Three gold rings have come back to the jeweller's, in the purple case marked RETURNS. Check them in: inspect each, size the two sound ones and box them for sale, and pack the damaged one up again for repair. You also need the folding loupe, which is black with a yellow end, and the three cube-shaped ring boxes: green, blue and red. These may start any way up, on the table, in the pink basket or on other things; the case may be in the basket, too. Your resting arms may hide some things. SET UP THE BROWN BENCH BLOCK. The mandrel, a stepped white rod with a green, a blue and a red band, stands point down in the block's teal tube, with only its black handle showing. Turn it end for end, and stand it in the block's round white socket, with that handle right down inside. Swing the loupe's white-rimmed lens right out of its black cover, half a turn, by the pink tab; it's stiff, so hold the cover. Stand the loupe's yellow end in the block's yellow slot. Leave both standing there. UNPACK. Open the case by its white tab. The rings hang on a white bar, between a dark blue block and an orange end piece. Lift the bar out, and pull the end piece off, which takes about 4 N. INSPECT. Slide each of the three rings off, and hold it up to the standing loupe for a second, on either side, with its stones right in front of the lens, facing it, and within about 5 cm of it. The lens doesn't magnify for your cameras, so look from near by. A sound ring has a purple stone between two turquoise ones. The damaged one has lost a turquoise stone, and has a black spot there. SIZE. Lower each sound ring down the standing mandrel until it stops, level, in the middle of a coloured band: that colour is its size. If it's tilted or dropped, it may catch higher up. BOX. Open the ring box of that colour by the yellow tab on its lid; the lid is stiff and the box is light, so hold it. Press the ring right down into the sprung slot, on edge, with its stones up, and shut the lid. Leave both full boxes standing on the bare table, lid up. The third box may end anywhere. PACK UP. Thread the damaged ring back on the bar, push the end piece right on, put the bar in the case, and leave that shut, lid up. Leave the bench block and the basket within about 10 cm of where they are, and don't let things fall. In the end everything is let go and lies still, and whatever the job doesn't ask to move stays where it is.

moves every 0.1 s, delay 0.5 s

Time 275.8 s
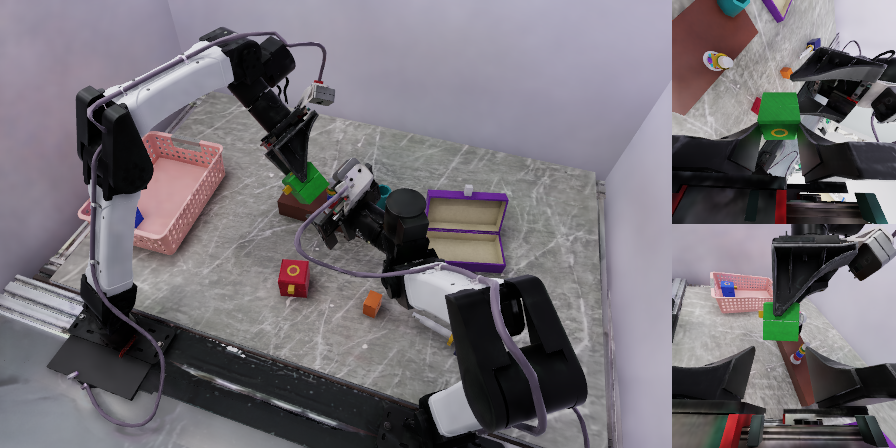C552 R492652384426503567565475572081 L486648393565565461533429438054

hold
R495500506500501500500
R491500511500502500500
R487500514
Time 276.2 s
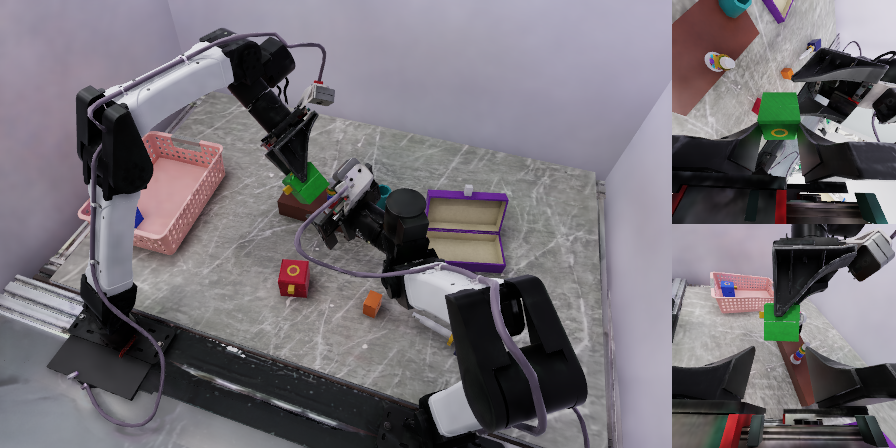C552 R492652384426503567565475572081 L486649393566565461533429438054

R490505512499503500500
R490508509498502500500
R492507508
R491506509
R490506508
R490506507
R490507507
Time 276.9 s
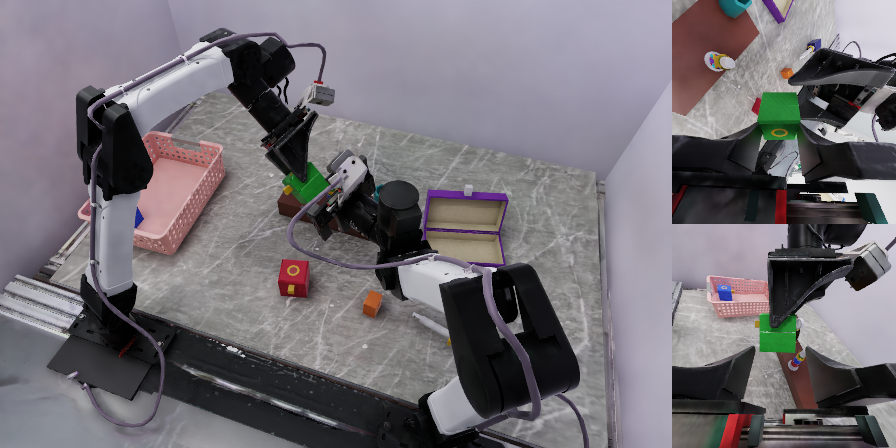C552 R490650387427501568565474571081 L486649393566565461533429438054

R493506505
R495507504
R497507502
R497507501
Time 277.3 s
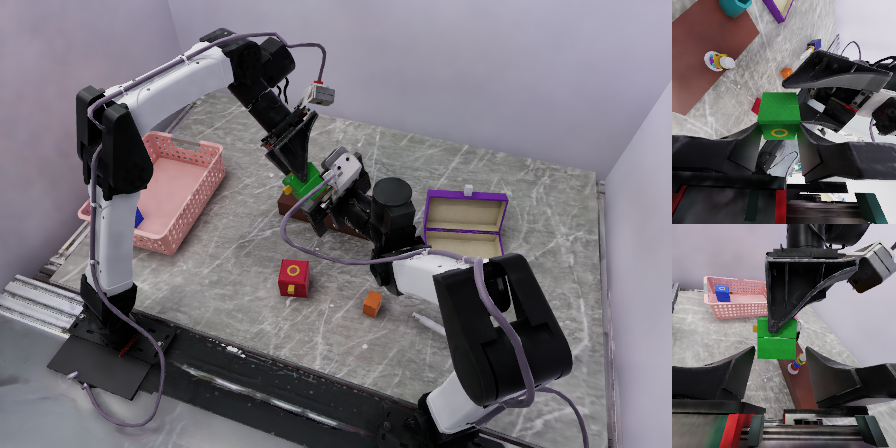C552 R488650389427501568566473570081 L486649393566565461533429438054

R497507501
R497507501
R497506501
R498504501
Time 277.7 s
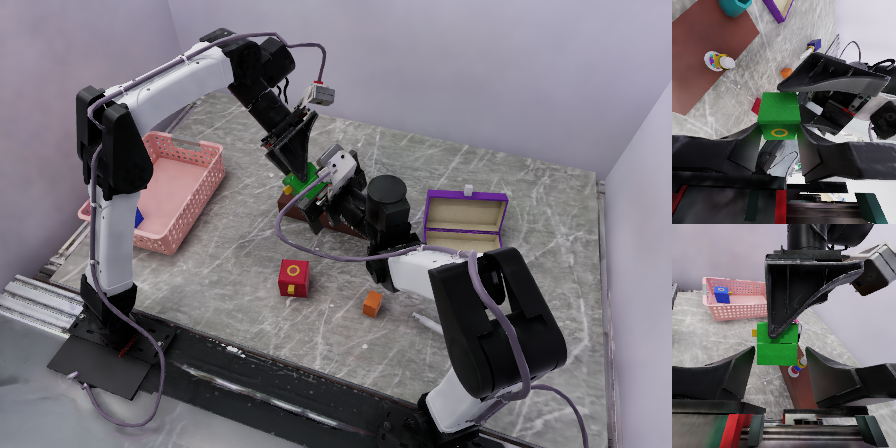C552 R486650391427501569566473570081 L486649393566565461533429438054

hold
hold
hold
hold
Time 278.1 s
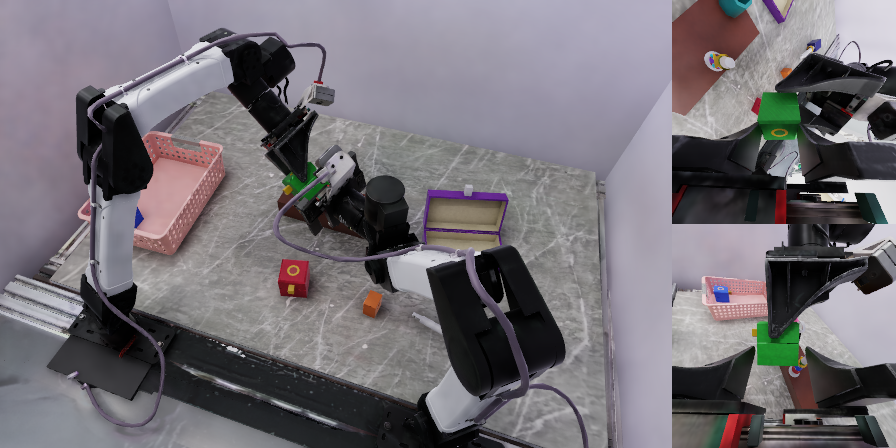C552 R486651391427501569566474570081 L486649393566565461533429438054

hold
R500500499499499500460
R500500499499499500460
R500500499499499500460
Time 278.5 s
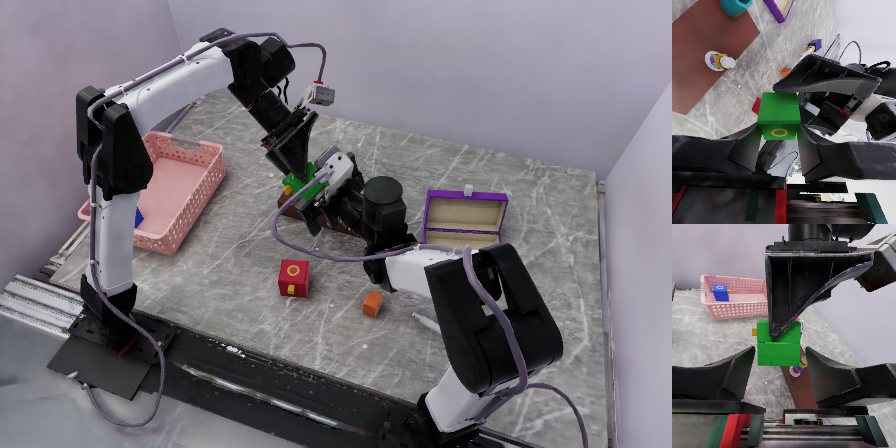C552 R485652391428502569567474570081 L486649393565565461534429438054

R500500499500499500460
R500501499499499500460
R500500499500499500460
hold
hold
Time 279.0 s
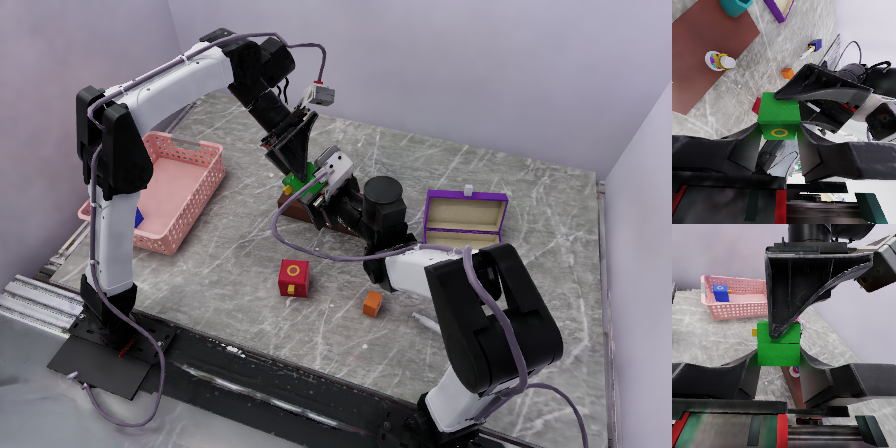C552 R485652391428502569566474570054 L486649393565565461534429438054

hold
hold
L500500500500500500522
L500500500500500500522
L500500500500500500521
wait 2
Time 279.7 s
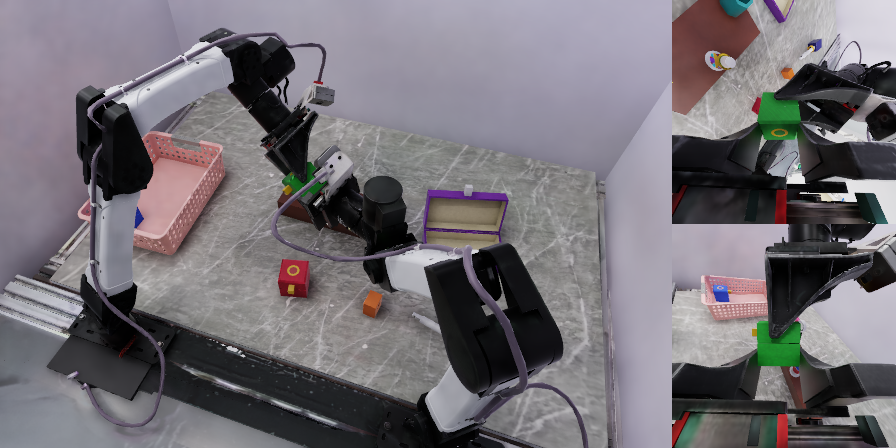C552 R485652391428502569566474570054 L486649393565565461534429438054

hold
hold
L494490508501498500500
L487480516502496500500
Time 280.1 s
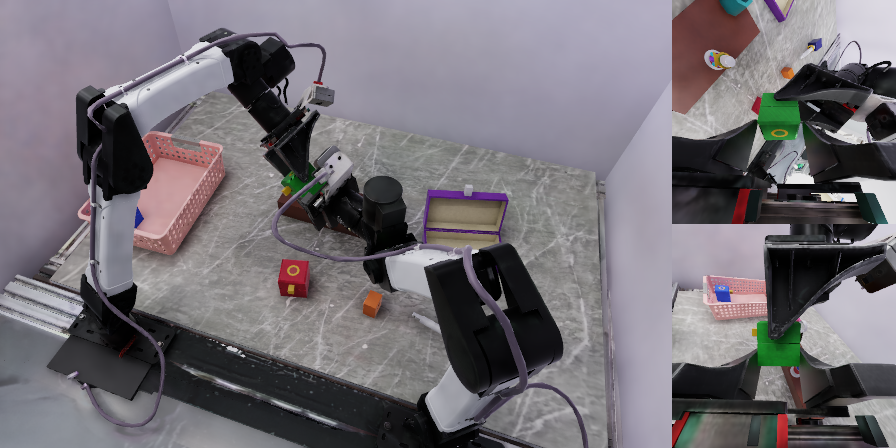C552 R485652391427502568566474571054 L485649393565565461534429438074

R507497505494510510490 L493469527508485495500
R513495510489519520490 L501465536513475490500
R518496512483526528490 L505474528514471490461
R520498511482530532490 L509475522516472490461
R521503508480531533490 L512481521514479491472
R522505507480532533490 L513489522510486494500
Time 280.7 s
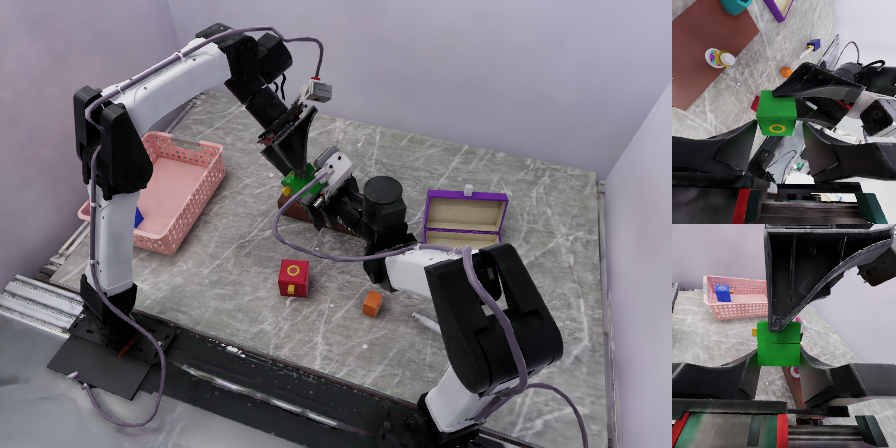C552 R485652391427502568566475571054 L484645394567565463535429438074

R523504506480533533490 L514499521506492496500
R524505505480533533490 L512506516503496499500
R521502504481531531490 L510508512
R519495504484530530490 L509508511
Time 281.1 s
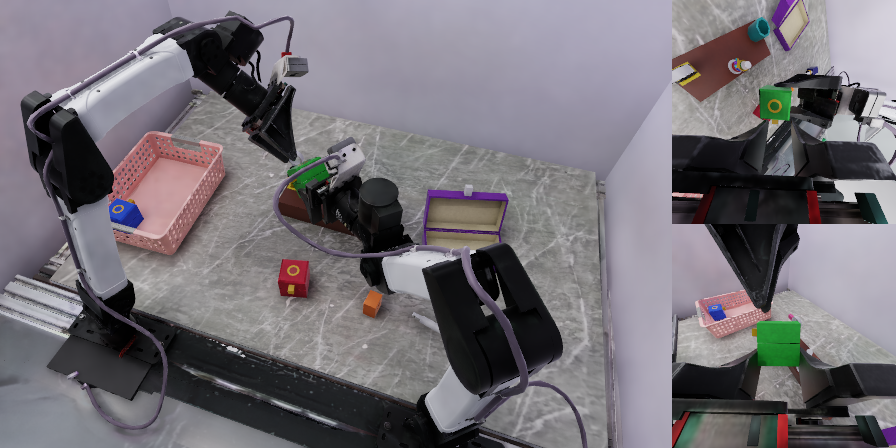C552 R487651394442500581581501558054 L482637398576563486545433441037

R515486505488526527490 L508508509
R513480505491523524490 L506508508
R512484503495517517490 L503507505
R511489501497512510490 L501503502
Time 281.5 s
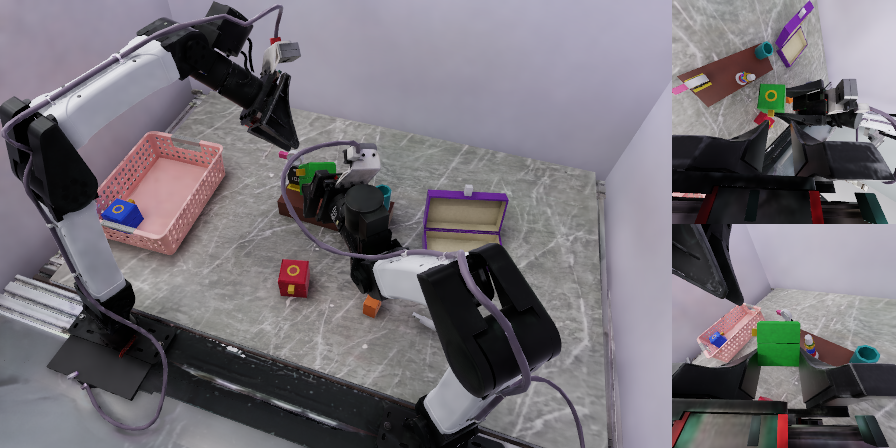C552 R491654396465505594588535531054 L483634401580560496547435441036

R509493499499508505490
R507493499500505503490 L499499498
R505490499502504502490 L499499499
R504488499503503502490 L499499499
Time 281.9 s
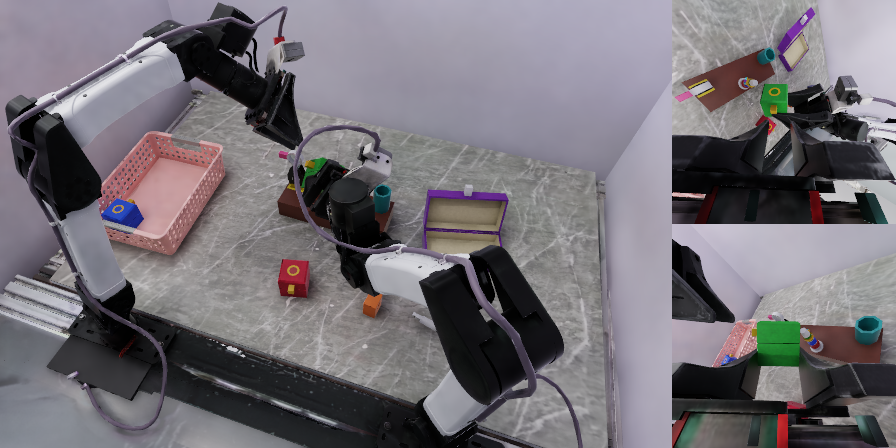C552 R493652398484512598581558506054 L485636403580560498548435440036

R503488499503503501490
R502490499502502501490
R501495500
hold
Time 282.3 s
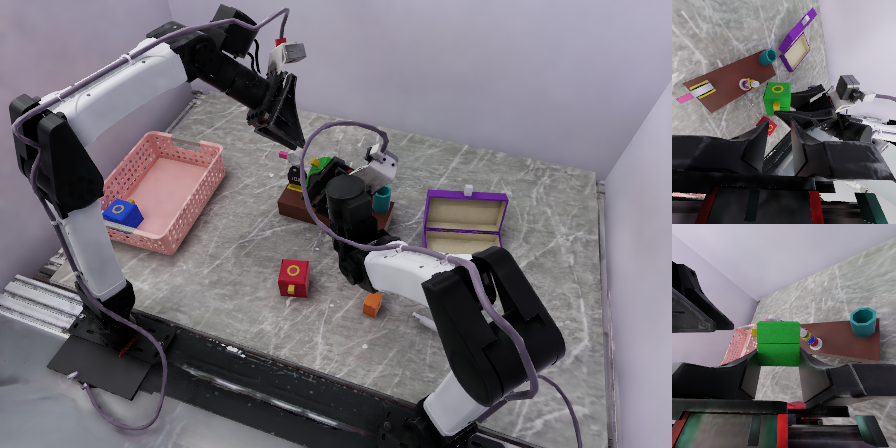C552 R494653398489515598578562499054 L485636403580561498548435440036

R500502501
R499503500
R499502500
R499502500
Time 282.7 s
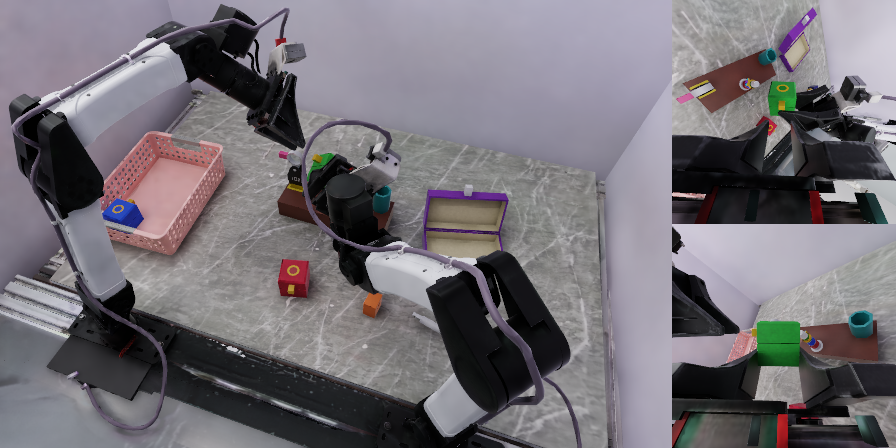C552 R495650398491513599577563499054 L485636403580561498548435440036

hold
hold
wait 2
L507503498500502499500
L513507498
